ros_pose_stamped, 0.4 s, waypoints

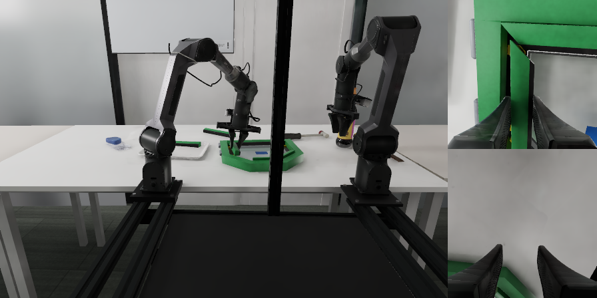R 235 -286 117, -1 0 -100, -98 -21 1, 37. L 289 77 47, 7 17 -98, 14 -98 -15, 22. Camera -757 90 386, 95 3 -32, 3 -100 -1
right_pose: {position: {x: 0.2345, y: -0.2859, z: 0.1166}, orientation: {x: 0.776, y: -0.630, z: -0.005, w: 0.001}}
right_gripper: {position: 0.0374}
left_pose: {position: {x: 0.2892, y: 0.0767, z: 0.0471}, orientation: {x: -0.994, y: -0.066, z: -0.042, w: 0.081}}
left_gripper: {position: 0.0216}

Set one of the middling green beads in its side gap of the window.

right_gripper: {position: 0.0383}
left_pose: {position: {x: 0.2972, y: 0.0893, z: 0.0452}, orientation: {x: -0.995, y: -0.040, z: -0.045, w: 0.079}}
left_gripper: {position: 0.0086}
